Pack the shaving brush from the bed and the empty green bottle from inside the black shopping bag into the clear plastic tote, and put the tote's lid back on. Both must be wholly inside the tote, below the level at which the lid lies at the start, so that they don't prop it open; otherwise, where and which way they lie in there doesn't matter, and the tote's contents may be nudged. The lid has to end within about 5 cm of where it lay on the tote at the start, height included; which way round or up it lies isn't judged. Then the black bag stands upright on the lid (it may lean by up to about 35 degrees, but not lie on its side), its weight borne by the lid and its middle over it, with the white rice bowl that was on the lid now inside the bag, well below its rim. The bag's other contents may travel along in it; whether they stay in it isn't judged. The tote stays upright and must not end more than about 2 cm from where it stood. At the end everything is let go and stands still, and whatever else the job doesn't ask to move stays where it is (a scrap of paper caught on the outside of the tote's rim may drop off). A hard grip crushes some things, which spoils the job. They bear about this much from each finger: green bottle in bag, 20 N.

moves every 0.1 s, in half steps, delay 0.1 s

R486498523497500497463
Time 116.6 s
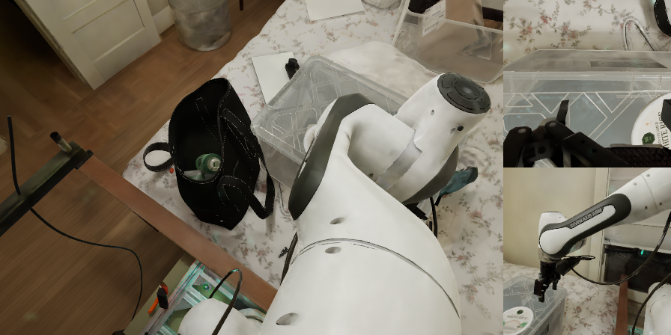C566 R567660313499600507418495558088e498557218

R473496548495498497463
R452496588489498494467
R441494621486498491477
R437498643481498487486
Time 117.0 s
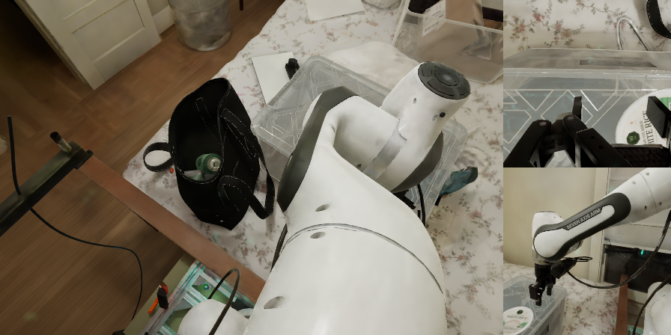C566 R562660320500600506417497556061e499557221

R439504652475498487500
R442516655470500484500
R449524657467502481500
R444534655463504474500
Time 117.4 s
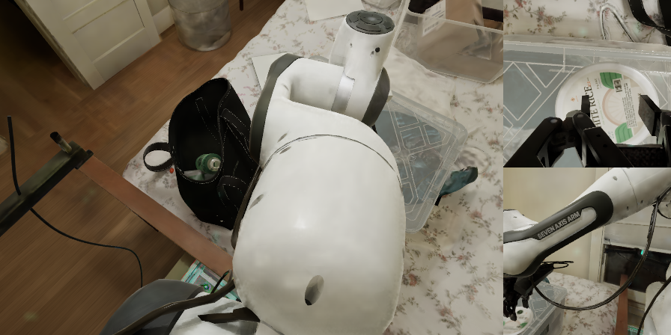C566 R550660338506600499416506554052e503557232

R437540653463506466500
R425536648464508462500
R414530645466508458500
R407522637469508455500
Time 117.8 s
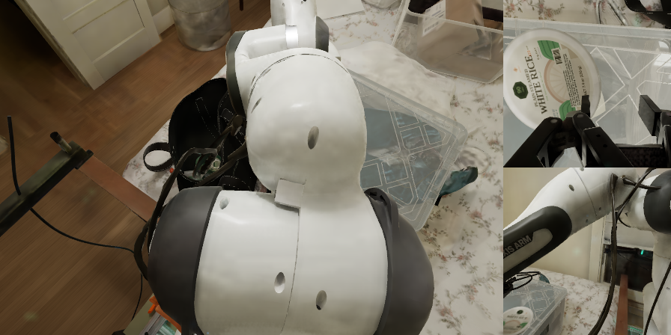C566 R538666358521596482419527551052e509564256

R403516633470508454500
R410514622475510456500
R418514612479510460500
R438516597484510464500
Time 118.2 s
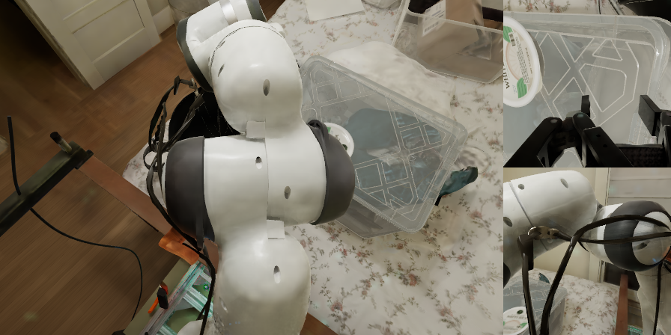C566 R521669374541586469427551546052e504579280

R453512589488510468500
R474506573495510476500
R485502561500508482500
R501496547504508489500
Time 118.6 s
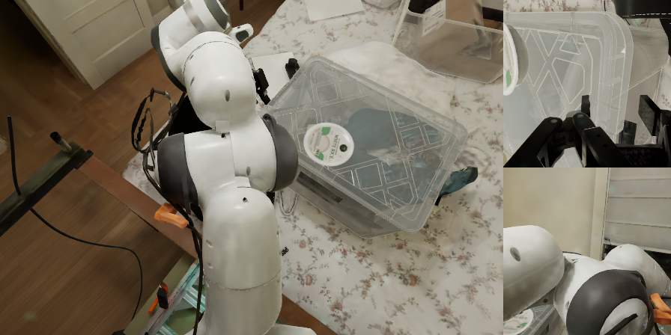C566 R511676383555573459439568540052e493602297

R513502521501506492500e486564523
R515504511499504496500
R515500505
R511494504
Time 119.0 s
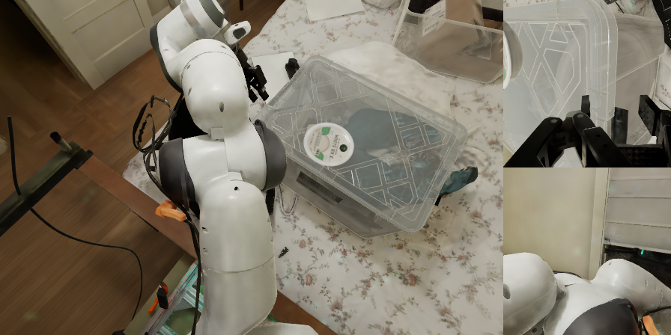C566 R511677387556572459442569543052e490611300

R508490503
R508488501
R508490501
R507492502
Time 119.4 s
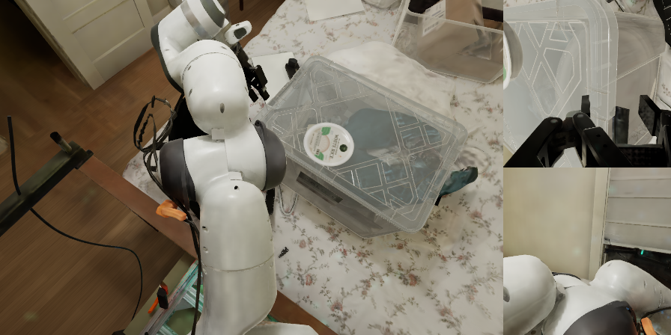C566 R511677387556572459443570543052e490612301

R504496502
hold
hold
hold
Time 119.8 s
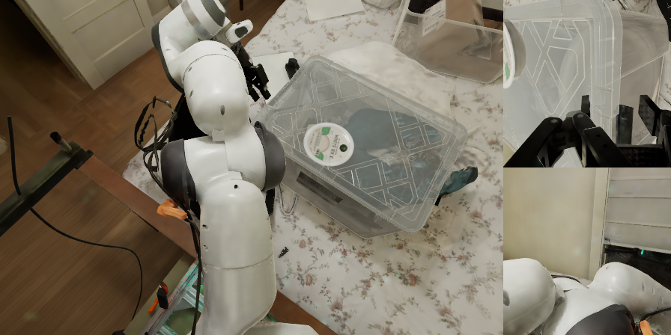C566 R512676387556571458443570543052e490614301

hold
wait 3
R515512490
R527524479
R537536473499500498500
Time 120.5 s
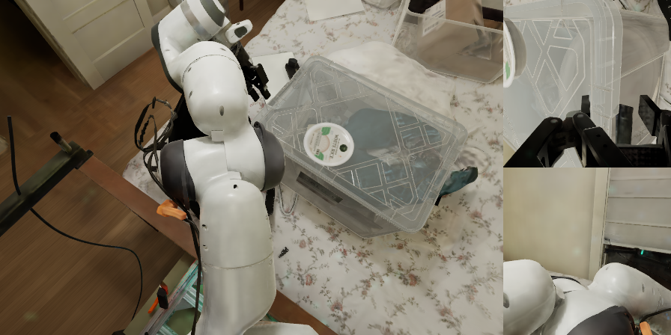C566 R512677387557571458443571542052e490614301

R543540467
R533526471
R519512476
R505500482507502499500
